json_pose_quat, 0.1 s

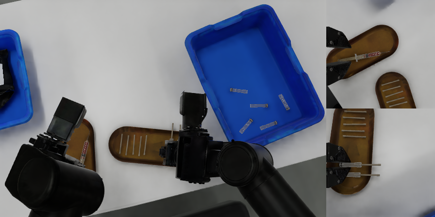R 331 -45 24, 14 13 -98, -31 -93 -17, 8. L 358 186 95, 6 -2 -100, -62 -79 -2, 25. Camera 255 -4 1021, 18 -5 -98, -25 -97 0
{"right": {"position": [0.331, -0.045, 0.024], "rotation": [0.077, -0.982, 0.163, -0.060], "gripper": 0.008}, "left": {"position": [0.358, 0.186, 0.095], "rotation": [0.002, -0.944, 0.327, -0.030], "gripper": 0.025}}

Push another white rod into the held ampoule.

{"right": {"position": [0.329, -0.045, 0.021], "rotation": [0.075, -0.982, 0.162, -0.057], "gripper": 0.021}, "left": {"position": [0.341, 0.193, 0.051], "rotation": [0.001, -0.971, 0.240, -0.001], "gripper": 0.026}}
